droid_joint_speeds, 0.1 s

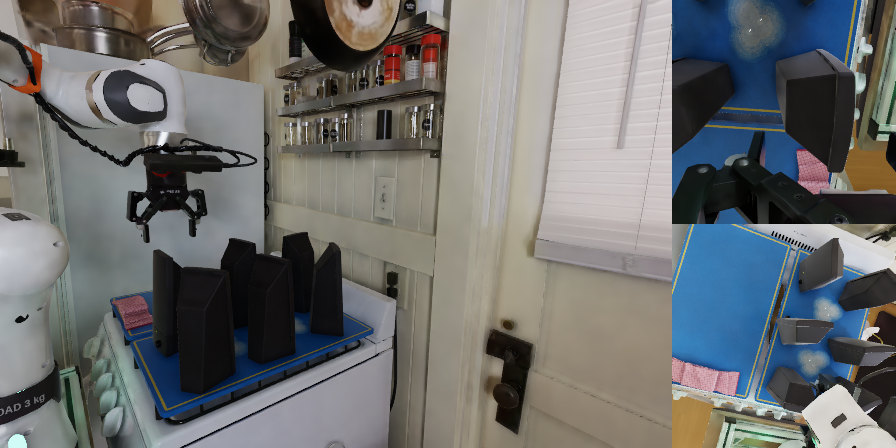R joints 26 -49 -1 -158 -1 108 -68, 264 124 277, 0 0 -100, -100 -5 0, 87. Camera 72 -646 444, 63 75 -17, 77 -64 3

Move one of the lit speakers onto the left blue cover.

[-0.01, 0.08, 0.00, -0.26, 0.00, 0.35, -0.01, 0.00]
